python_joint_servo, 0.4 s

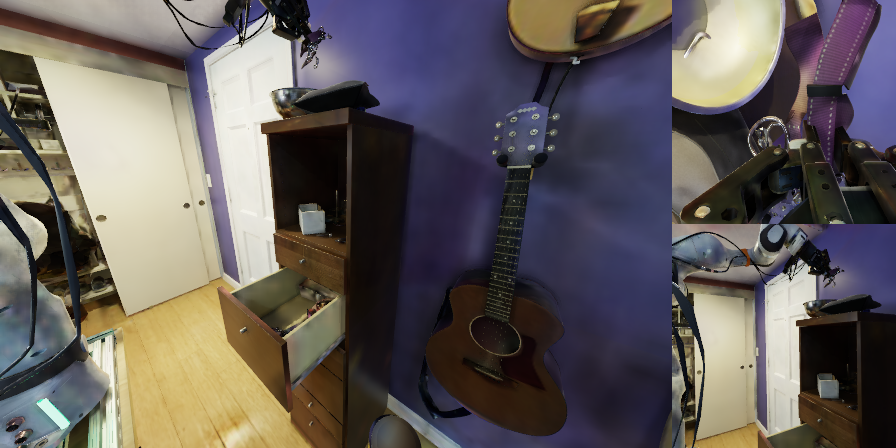R joints -6 -13 -1 -86 1 127 91, 615 -77 790, 82 -8 -57, 57 -7 82, 14. Camera 163 -601 489, 69 66 -30, 69 -73 0
arm.servo_j([-0.097, -0.232, -0.026, -1.501, 0.011, 2.222, 1.580])
arm.gripper.move(0.014)

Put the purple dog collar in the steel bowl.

arm.servo_j([-0.102, -0.217, -0.020, -1.490, 0.001, 2.239, 1.582])
arm.gripper.move(0.000)
